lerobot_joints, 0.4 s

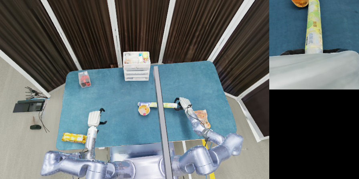R joints 14 -88 38 -88 -48 32 -38, 421 -282 66, 14 67 -73, 98 -20 1, 36, tips -3 93 116, -15 124 138, -22 84 85, -38 77 76, -54 79 68. L joints -16 -80 -7 -108 68 76 16, 356 252 154, 31 -57 -76, 95 11 31, 65, tips -5 82 128, 7 134 143, 19 82 84, 32 76 70, 49 80 63. Camera -8 56 1256, 45 -3 -89, -9 -100 -1
{"right_j1.pos": 13.8, "right_j2.pos": -88.4, "right_j3.pos": 38.1, "right_j4.pos": -87.9, "right_j5.pos": -47.6, "right_j6.pos": 32.3, "right_j7.pos": -38.3, "right_grip.pos": 34, "right_thumb_x.pos": -3.0, "right_thumb_y.pos": 92.5, "right_thumb_z.pos": 115.8, "right_index_x.pos": -15.0, "right_index_y.pos": 123.6, "right_index_z.pos": 138.4, "right_middle_x.pos": -22.3, "right_middle_y.pos": 84.4, "right_middle_z.pos": 85.2, "right_ring_x.pos": -37.8, "right_ring_y.pos": 77.5, "right_ring_z.pos": 76.4, "right_little_x.pos": -54.4, "right_little_y.pos": 79.1, "right_little_z.pos": 67.9, "left_j1.pos": -16.1, "left_j2.pos": -80.3, "left_j3.pos": -6.6, "left_j4.pos": -108.1, "left_j5.pos": 68.3, "left_j6.pos": 76.5, "left_j7.pos": 16.1, "left_grip.pos": 63, "left_thumb_x.pos": -5.1, "left_thumb_y.pos": 82.0, "left_thumb_z.pos": 128.4, "left_index_x.pos": 6.9, "left_index_y.pos": 134.0, "left_index_z.pos": 143.1, "left_middle_x.pos": 18.6, "left_middle_y.pos": 81.8, "left_middle_z.pos": 83.8, "left_ring_x.pos": 31.6, "left_ring_y.pos": 76.3, "left_ring_z.pos": 69.8, "left_little_x.pos": 48.9, "left_little_y.pos": 80.4, "left_little_z.pos": 62.9}

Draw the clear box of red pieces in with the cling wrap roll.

{"right_j1.pos": 7.5, "right_j2.pos": -87.1, "right_j3.pos": 37.7, "right_j4.pos": -91.6, "right_j5.pos": -60.3, "right_j6.pos": 27.3, "right_j7.pos": -33.5, "right_grip.pos": 0, "right_thumb_x.pos": -3.0, "right_thumb_y.pos": 92.4, "right_thumb_z.pos": 116.0, "right_index_x.pos": -15.0, "right_index_y.pos": 123.3, "right_index_z.pos": 138.3, "right_middle_x.pos": -22.3, "right_middle_y.pos": 84.5, "right_middle_z.pos": 85.2, "right_ring_x.pos": -37.8, "right_ring_y.pos": 77.5, "right_ring_z.pos": 76.4, "right_little_x.pos": -54.4, "right_little_y.pos": 79.1, "right_little_z.pos": 67.9, "left_j1.pos": -23.0, "left_j2.pos": -86.9, "left_j3.pos": -10.9, "left_j4.pos": -108.8, "left_j5.pos": 57.1, "left_j6.pos": 72.2, "left_j7.pos": 20.3, "left_grip.pos": 63, "left_thumb_x.pos": -5.1, "left_thumb_y.pos": 81.9, "left_thumb_z.pos": 128.4, "left_index_x.pos": 6.9, "left_index_y.pos": 134.0, "left_index_z.pos": 143.1, "left_middle_x.pos": 18.6, "left_middle_y.pos": 81.8, "left_middle_z.pos": 83.8, "left_ring_x.pos": 31.6, "left_ring_y.pos": 76.3, "left_ring_z.pos": 69.8, "left_little_x.pos": 48.9, "left_little_y.pos": 80.4, "left_little_z.pos": 62.9}
